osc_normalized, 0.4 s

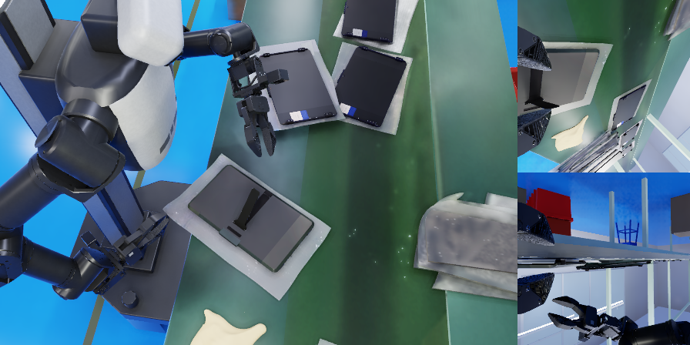R 39 -100 4, 57 82 0, 0 0 100, 35. L 317 70 161, 36 -82 -45, -52 -58 63, 49. Camera 404 -660 1242, -7 52 -85, 99 14 0

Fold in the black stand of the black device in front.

[0.026, 0.041, -0.004, 0.000, 0.000, 0.000, 0.26, 0.000, 0.000, 0.000, 0.000, 0.000, 0.000, -0.04]
